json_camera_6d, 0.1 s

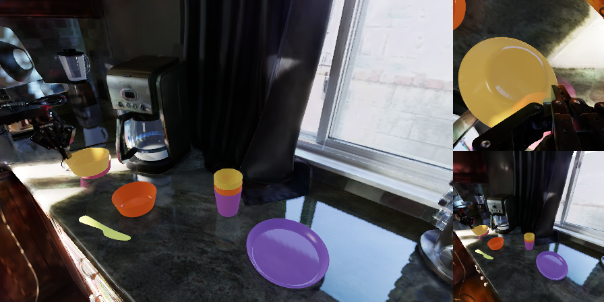R -483 12 727, 21 86 46, -97 23 3, 2. Camera 480, 1 -88 -47
{"arm": {"position": [-0.483, 0.012, 0.727], "rotation": [0.078, 0.452, -0.889, -0.974, 0.227, 0.030], "gripper": 0.002}}

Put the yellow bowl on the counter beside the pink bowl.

{"arm": {"position": [-0.460, 0.037, 0.711], "rotation": [0.079, 0.475, -0.876, -0.976, 0.218, 0.030], "gripper": 0.000}}
